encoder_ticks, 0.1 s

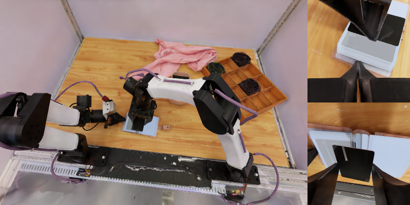R joints 61 126 95 -50 -4 65, 178 96 31, 2 17 -99, -7 -98 -17, 53. L joints 4 79 6 16 66 57, 182 173 21, 28 -90 -33, -96 -29 -2, 0. Camera -116 -3 714, 50 5 -86, 11 -99 0
2737,3477,3124,1479,2008,2783,53,2093,2945,2112,2228,2803,2694,0

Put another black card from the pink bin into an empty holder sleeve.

2737,3477,3124,1479,2008,2783,67,2094,2949,2111,2204,2778,2700,0
